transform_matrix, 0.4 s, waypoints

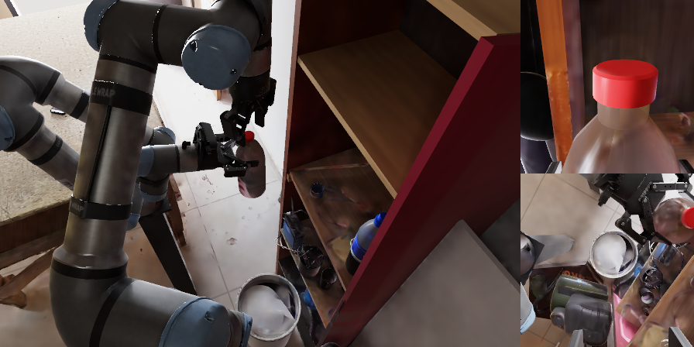R 292 -93 656, 0 1 -100, 86 51 0, 64. L 351 49 412, 96 -7 -26, -7 -100 0, 81. Camera 113 -574 1194, 23 56 -80, 92 -39 0
right matrix: -0.515 0.857 -0.001 0.292 0.857 0.515 0.009 -0.093 0.008 0.003 -1.000 0.656; gripper: 0.064
left matrix: 0.262 -0.068 0.963 0.351 -0.018 -0.998 -0.066 0.049 0.965 0.000 -0.263 0.412; gripper: 0.081

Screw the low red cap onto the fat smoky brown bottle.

right matrix: -0.515 0.857 -0.002 0.292 0.857 0.515 0.009 -0.092 0.008 0.003 -1.000 0.656
left matrix: 0.252 -0.298 0.921 0.492 -0.078 -0.954 -0.288 -0.093 0.965 0.001 -0.264 0.419; gripper: 0.041
